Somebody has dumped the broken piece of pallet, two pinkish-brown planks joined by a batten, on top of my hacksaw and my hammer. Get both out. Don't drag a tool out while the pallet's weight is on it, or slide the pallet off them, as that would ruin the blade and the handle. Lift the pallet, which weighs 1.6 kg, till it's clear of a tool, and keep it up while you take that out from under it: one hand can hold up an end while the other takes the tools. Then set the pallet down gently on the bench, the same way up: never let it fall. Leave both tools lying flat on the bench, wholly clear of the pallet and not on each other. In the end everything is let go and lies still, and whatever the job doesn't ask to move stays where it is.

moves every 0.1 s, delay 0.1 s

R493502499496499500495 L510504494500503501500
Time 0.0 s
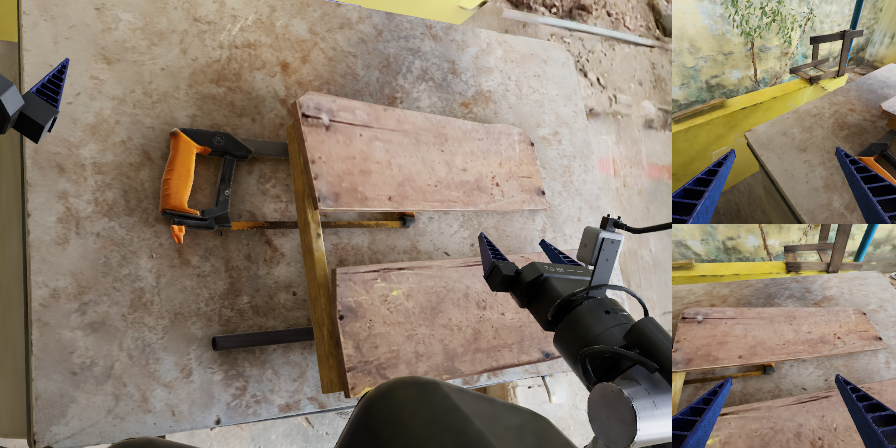C557 R660666315498559581600498504103e666666218 L506667348547526585588497453103e454673232

R486505499492499499500 L519507487499506502500
R480505499490498499491 L527509482498508501491
R478506499489498499492e520467512 L529510480499509502491
R479506499489498499500e521462510 L528511480499508502495
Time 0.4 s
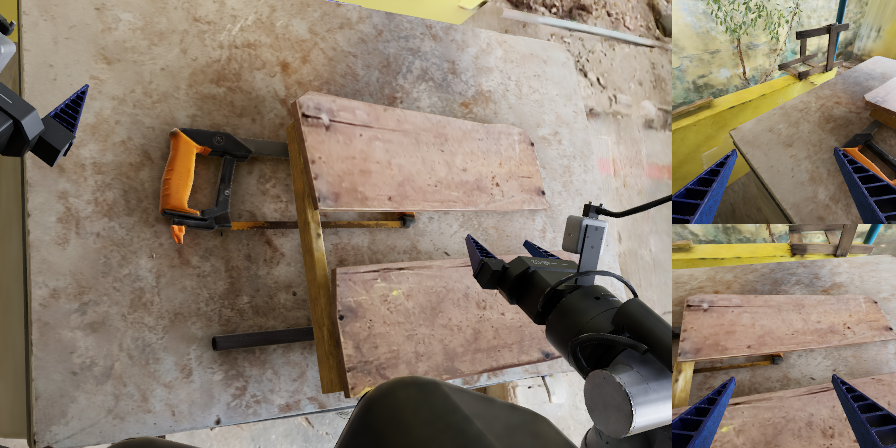C557 R653668314497569573600498506094e669660223 L515670342554528579583498444096e454673231

R481508498488497498492 L528511481498508502493
R479507498488497498493 L529511481498509502494
R480506499489498499500e507471521 L528510481499509502500
R479506499489498499492e506468520 L529510480499509502493
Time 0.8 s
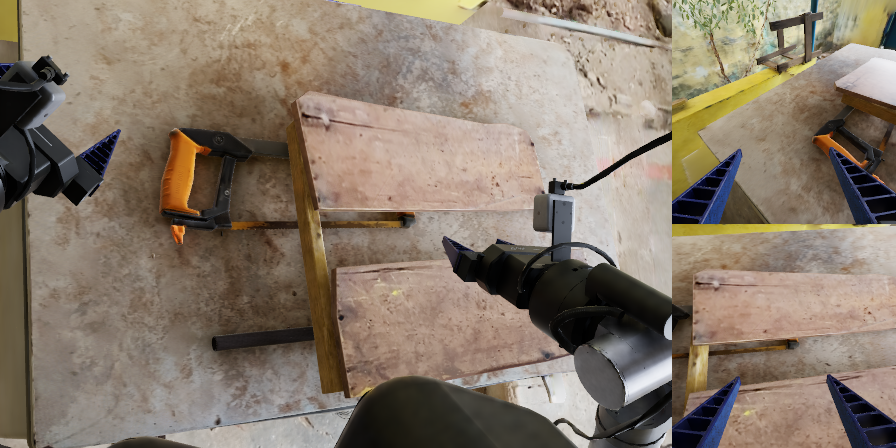C557 R643671313496581558600498510085e673648232 L528675333563532571575500434089e454674230

R481507498489498498492 L530510480499509502493
R480506499489498498495 L528510481499508503500
R479506499489498499492e494480527 L528509481499508502493
R478506499489498499493e493477525 L530509480499509502494
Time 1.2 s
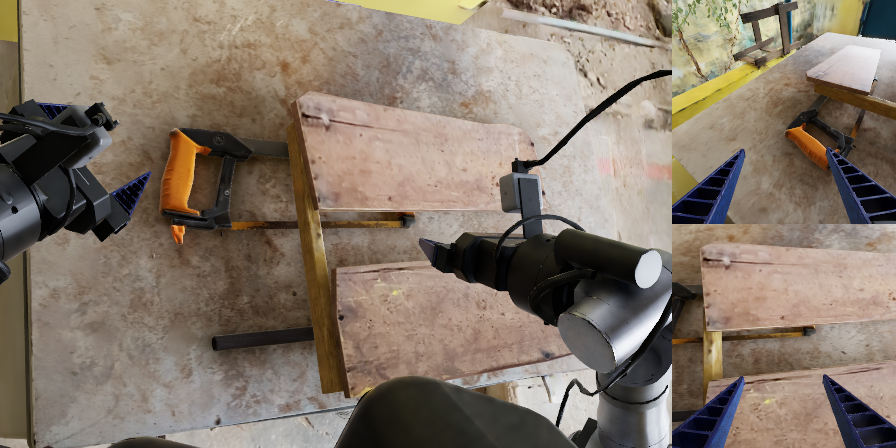C557 R634674312496590544599498513075e671640242 L539679325570535562566501425080e455675231

R482505499489498499500 L529510481499509502500
R480506498488498499492 L529509481499509502493
R479506498488498499492 L529510480499509502493
R479506499489498499495e487482522 L528508480499509502500
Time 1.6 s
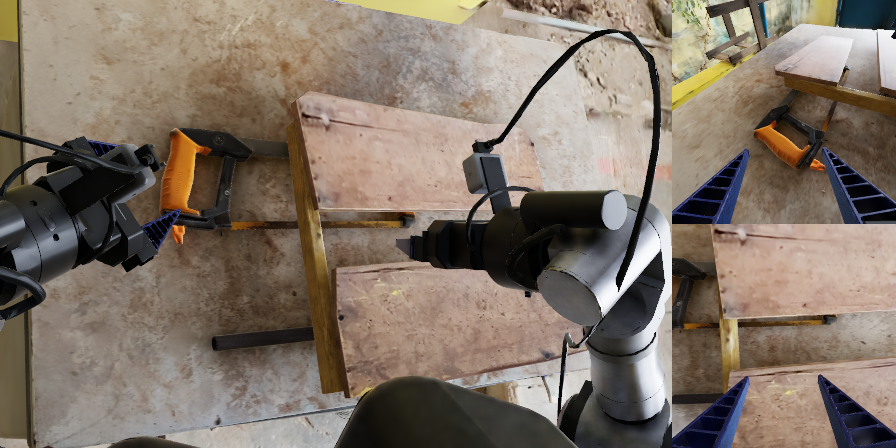C557 R625677311496596527599500516066e665634253 L551684317576538553556502417073e457677235

R480506499489499499492e487479520 L528509481498508502494
R481506499489499498492 L530509481499509502494
R480507498489498499500 L529509480499509502500
R479510498489498499493 L528510481499508502493
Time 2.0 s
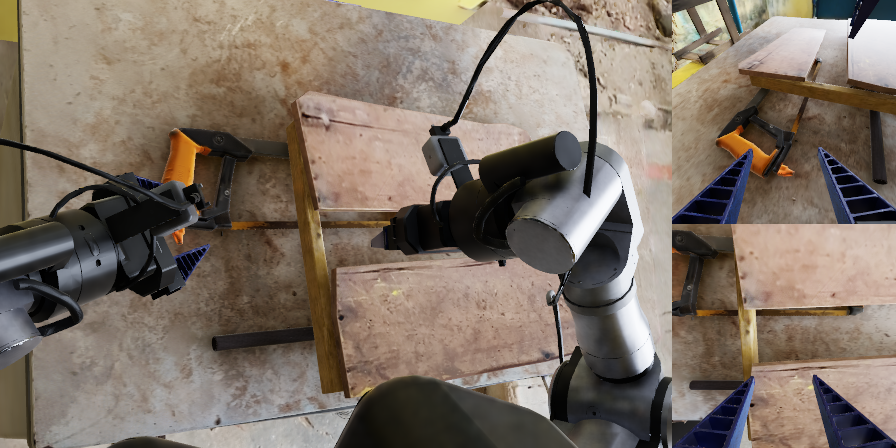C557 R618679311497599513598501518058e659630261 L561687310580542544547502412067e461679239

R478513498490499499494e479491519 L529510480499509502493
R478514497490499499500 L528510481498509502500
R484518498494499499500 L527510482498508502493
R487522498 L528510481499508502494
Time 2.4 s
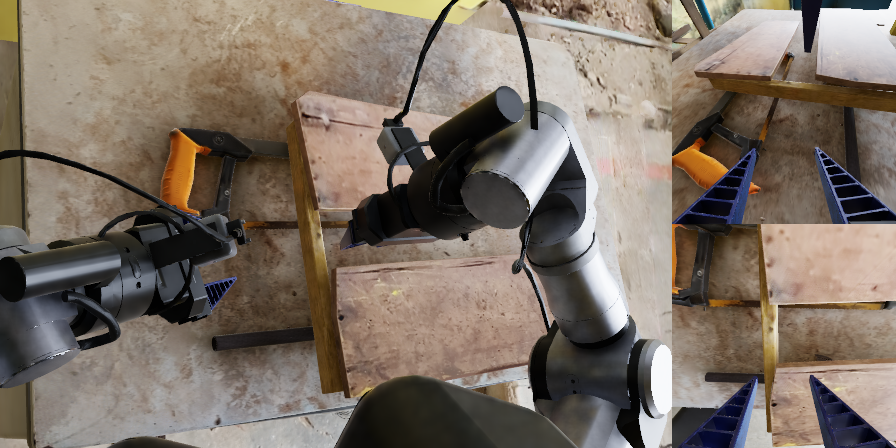C557 R609686310498600501598502520053e652628268 L574692301583545532535501406057e467683244

R488523498e498496502 L528510481499508502500
R492513498e500487501 L528510481499509502494
R501502500 L528511480499509502494
L526510482499508502500
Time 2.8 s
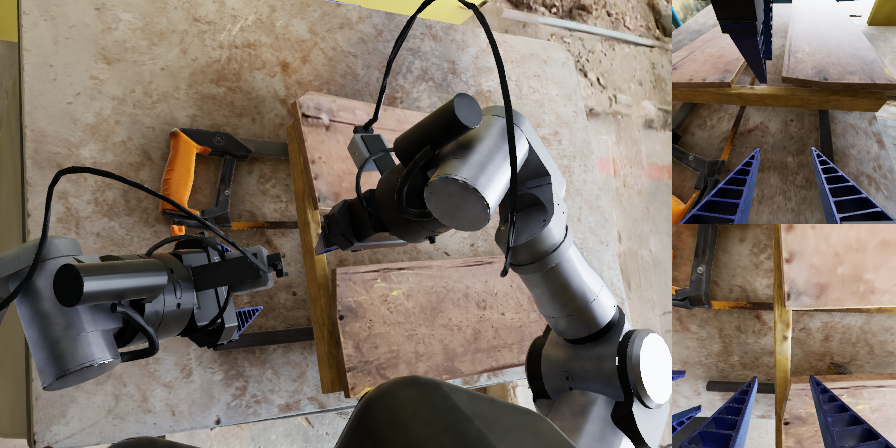C557 R606691309498600500598502520053e651627268 L585696293585548521523501403051e474686249

L525510483499506502500
Re501483500 L523510486499505502500
Re501480499 L519509486499504501500
R503500501 L512507492
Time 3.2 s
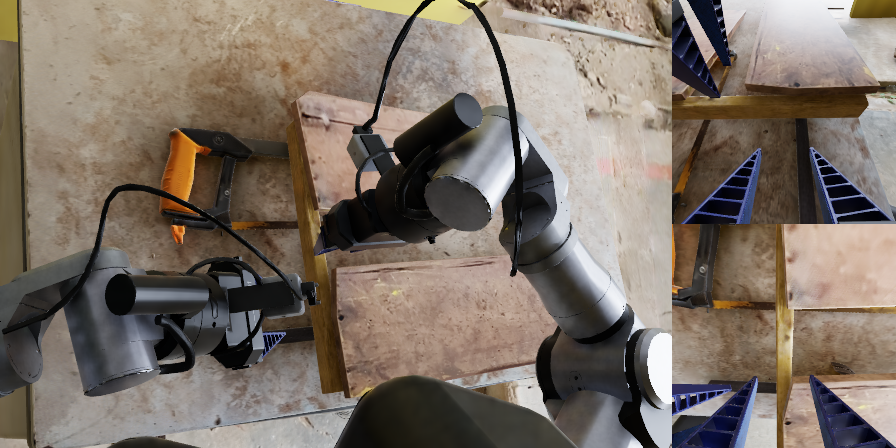C557 R607691310498600501598502520053e651625268 L593699288585550515517500401051e480688251

L510506493
L510506494
Re500484500 L509505493
Re500482499 L507504495
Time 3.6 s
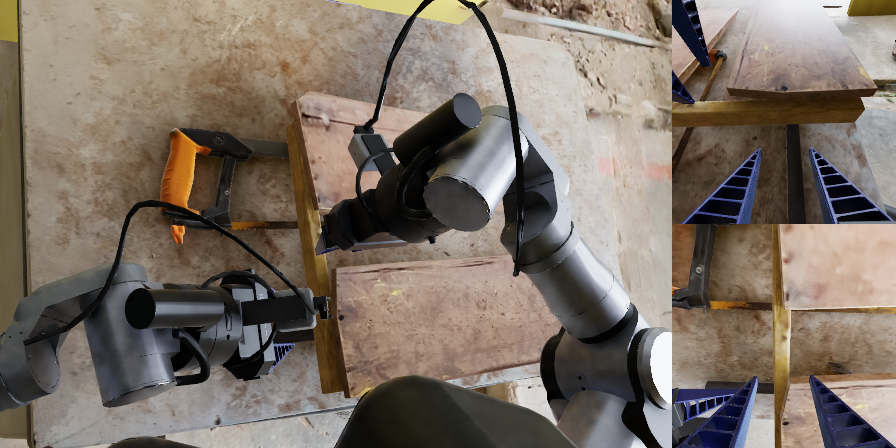C557 R606691309497600500598503520053e651623268 L597702285585550515517501401051e483689250

R502499501 L506504496
L505504497499501500500
L504503497
L505502497
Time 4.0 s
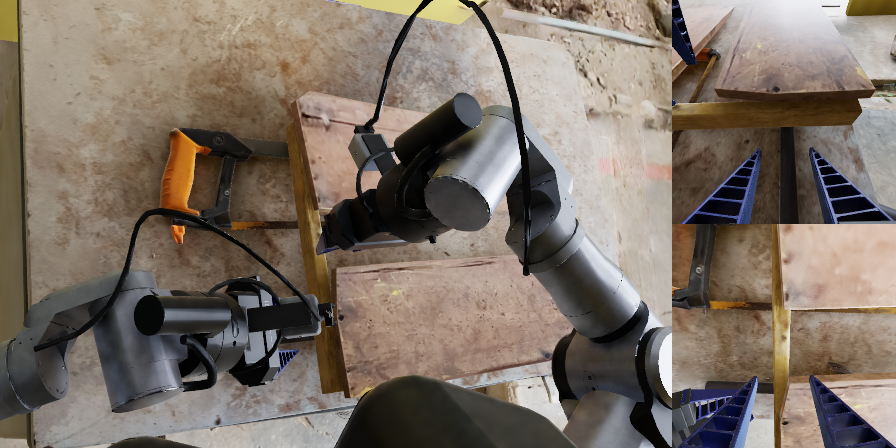C557 R606691309498600500598502520053e651619268 L599703284586550514516500401051e485690249

Re499489500 L505502497
Re499489500 L504502498
L502501499
hold
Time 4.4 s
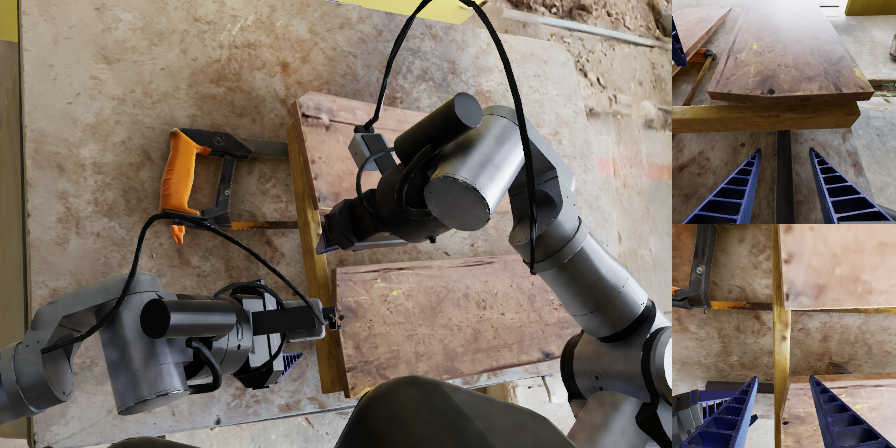C557 R606691309498600500598502520053e651617268 L600704283586550513516500401051e486691249

hold
hold
hold
hold
hold
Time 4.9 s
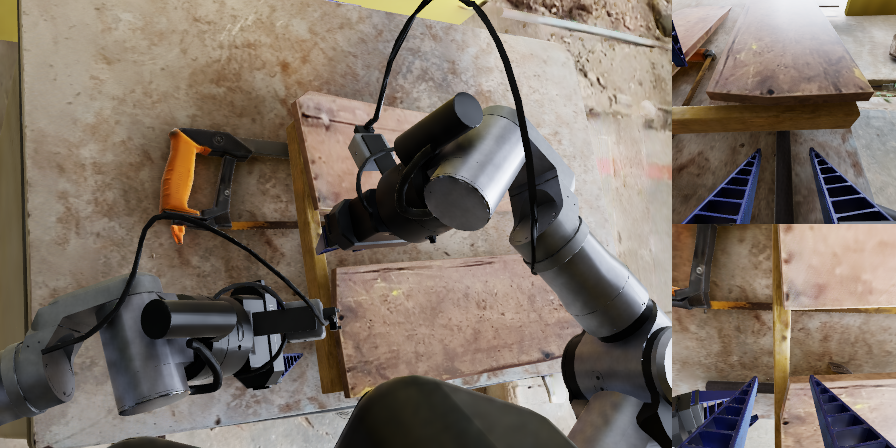C557 R606691309498600500598502520053e651617268 L600704283586550513516500401051e486691249

hold
R500508499
R499515499500501500500
R499523498499502499500
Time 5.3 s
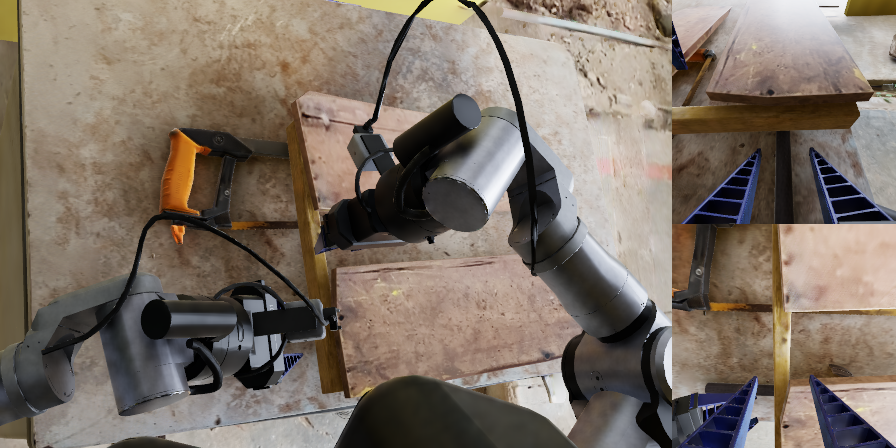C557 R606695310498600501598502519053e651619268 L600704283586550513516500401051e486691249

R497525498500502499500
R498519498
R499515497
R499515499
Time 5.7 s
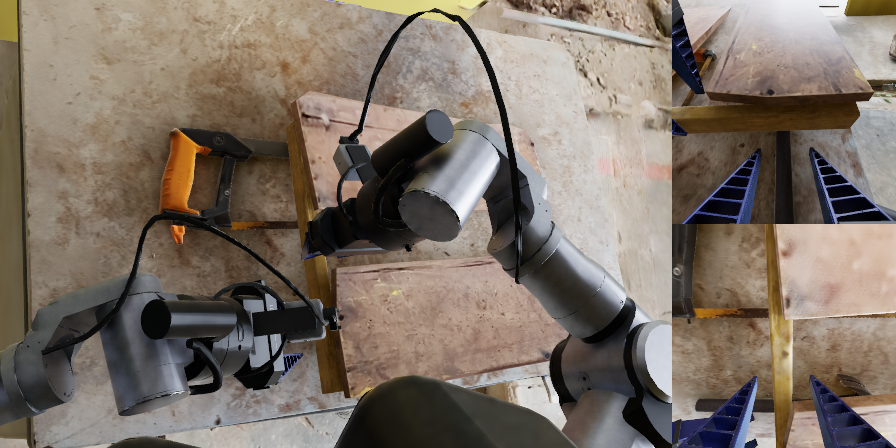C557 R606701309498600501599501517053e651622268 L600704283586550513516500401051e486691249

R499514498
R499509498
R500508498
R500508498
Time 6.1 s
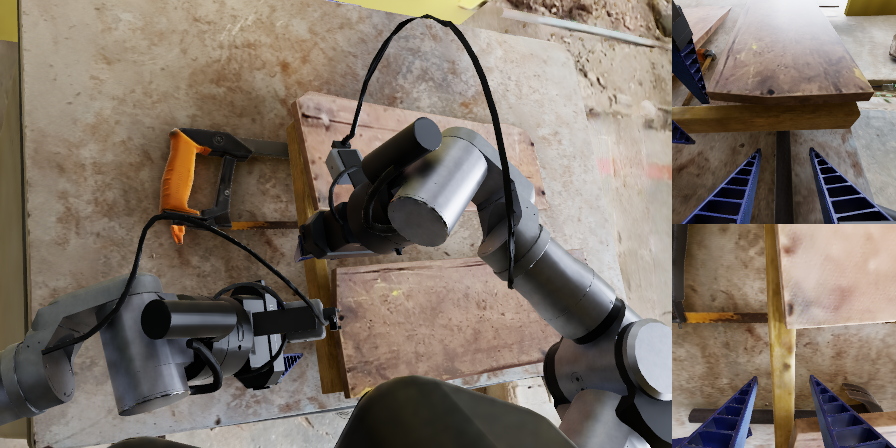C557 R606705310498600502598501517053e651624268 L600704283586550513516500401051e486691249

R500508498
R500508497
R500508497
R500508497
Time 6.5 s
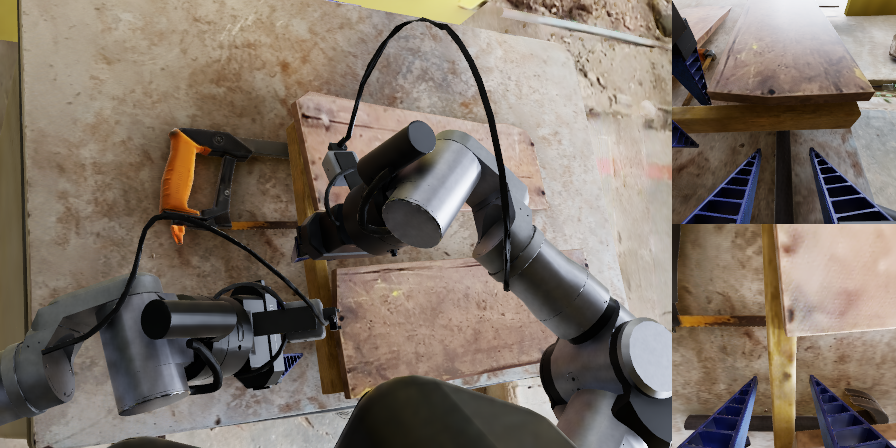C557 R606707310498600502598501517053e651625269 L600704283586550513516500401051e486691249

R500507497
R500505497499500500460
R500503497499500500460
R500502497499500500461
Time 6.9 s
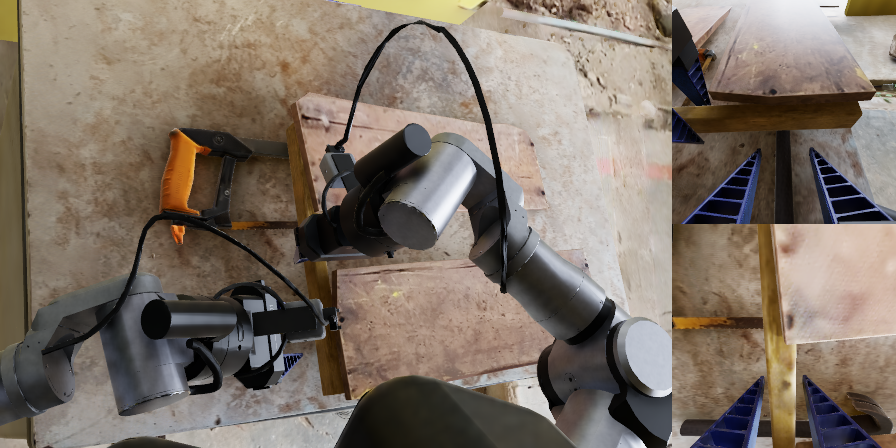C557 R606709310499600502599501517027e651626269 L600704283586550513516500401051e486691249

R499501498499500500474
R499501498499500500474
R499501498499500500474
R499501498
R499501498
R499501498
R499501498
R499501498
R499501498
R499501498
R499501498
R500496498499500502490
R500491497499500503490
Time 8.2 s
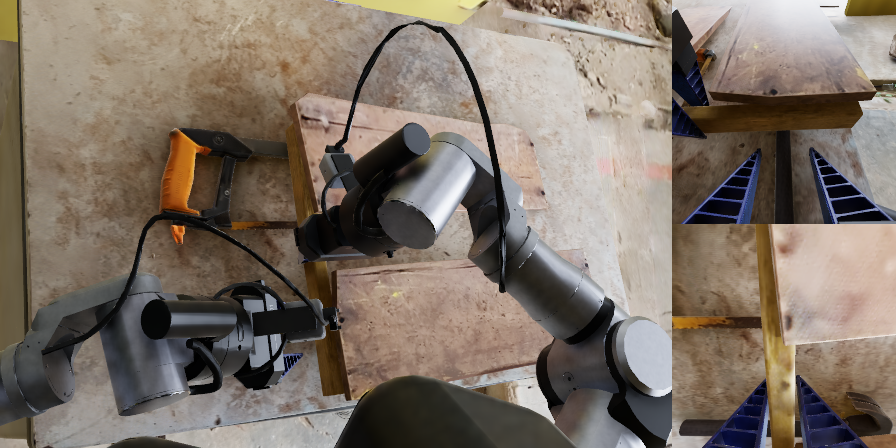C557 R606708309498600500598502517027e651625268 L600704283586550513516500401050e486691249

R500483499499501504490
R500477502500500505490
R500475503500500506490
R501475503500500505490
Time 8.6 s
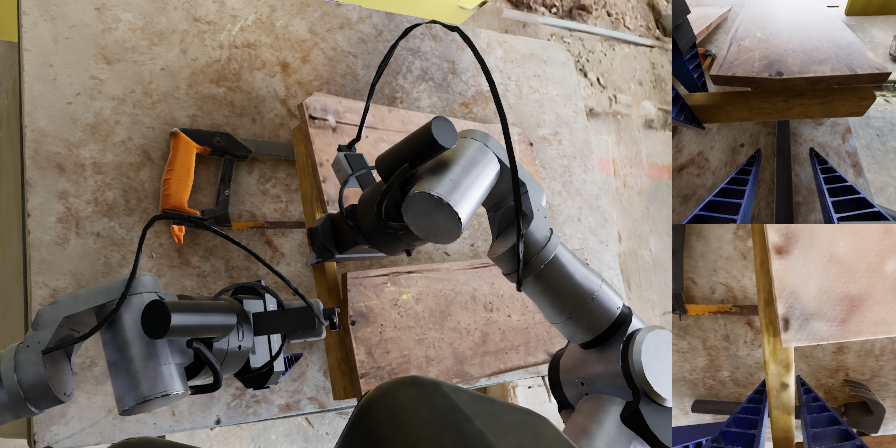C557 R607701308491600498598509517027e654623266 L600704283586550513516500401050e486691249

R501475504501501505490
R502474504501501505490
R501483503501500503490
R499493503
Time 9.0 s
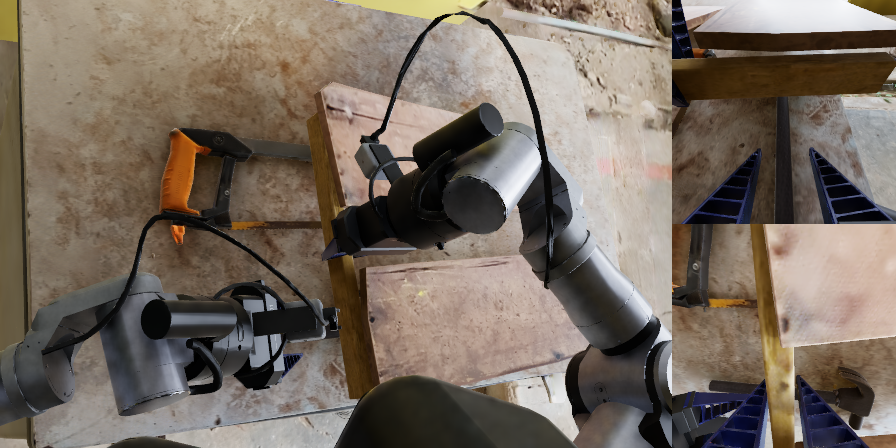C557 R608694308486599498598514517027e656620264 L600704283586550513516500401050e486691249

R499496503
R499496503
R499496503
R499496503
R499497502
R499498502
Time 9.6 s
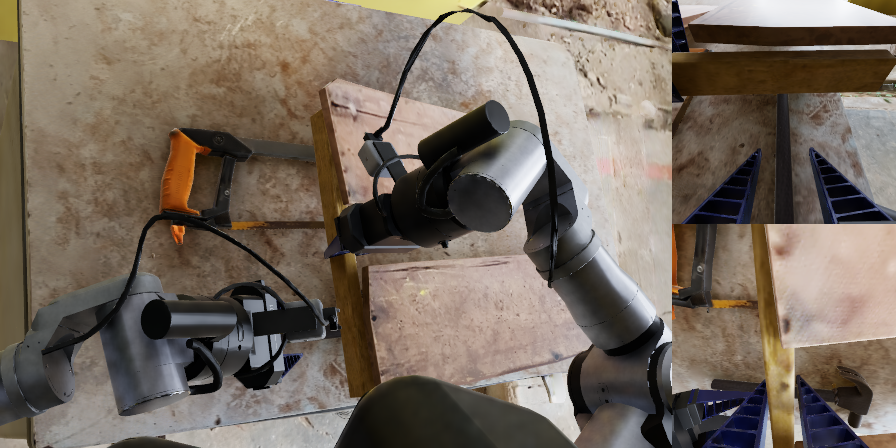C557 R608694309486599498598514517027e656620264 L600704283586550513516500401050e486691249

hold
hold
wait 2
L506504501
L512508502
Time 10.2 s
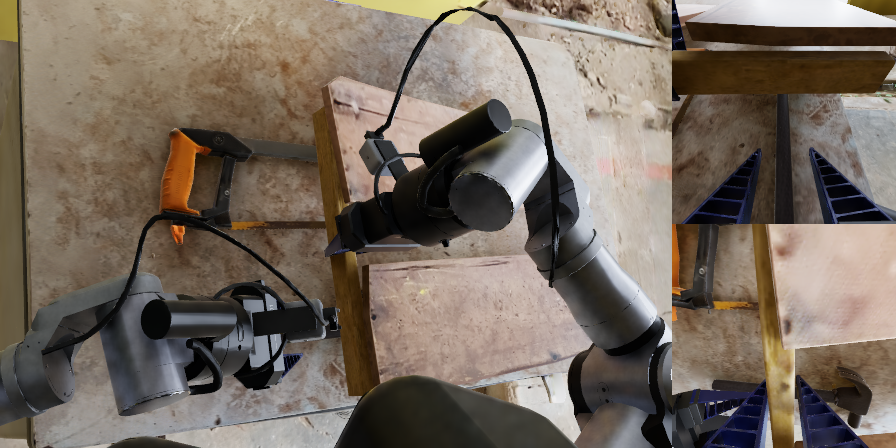C557 R608693309486599499598514517027e656620264 L601704283586550514516499401050e487691249

L519512503
L520513504
L515509502e507499512
L512507502e504497514
